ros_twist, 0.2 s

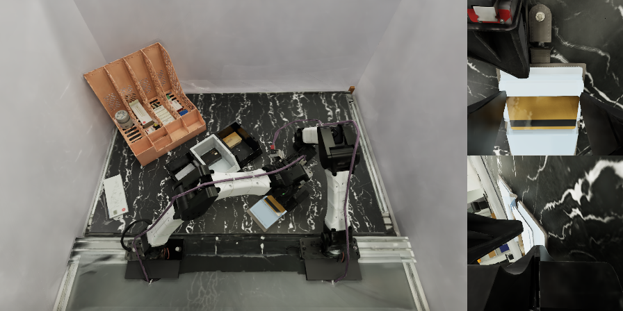R 227 -162 13, -49 71 -51, 32 -40 -86, 0. L 185 -159 32, 29 -36 -89, -78 -63 0, 85. Camera -182 10 962, 51 1 -86, 0 -100 -2

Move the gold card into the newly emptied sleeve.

right_twist: {linear: {x: 0.000, y: 0.000, z: 0.000}, angular: {x: 0.00, y: 0.00, z: 0.00}}
right_gripper: {position: 0.000}
left_twist: {linear: {x: 0.001, y: 0.001, z: -0.002}, angular: {x: -0.03, y: 0.00, z: 0.03}}
left_gripper: {position: 0.092}
